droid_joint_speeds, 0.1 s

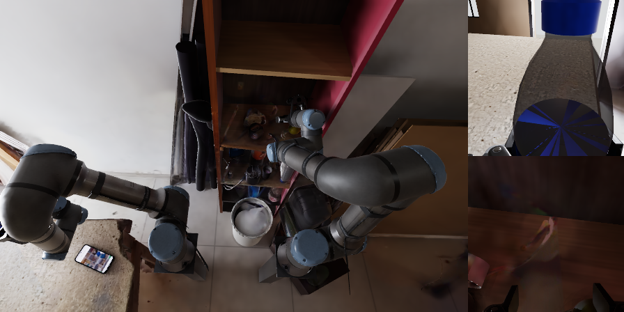R joints -74 -98 -126 -4 86 4, 612 -231 290, 66 11 -74, 17 -99 0, 75. L joints 2 -136 -114 47 104 -6, 53 970 195, -25 89 -38, 96 27 0, 76. Camera -164 28 1165, 53 0 -85, 3 -100 2

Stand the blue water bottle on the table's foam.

[0.08, 0.12, -0.10, -0.03, -0.19, 0.12, 0.15, 0.00, -0.08, 0.02, 0.06, 0.00, 0.00, 0.58]
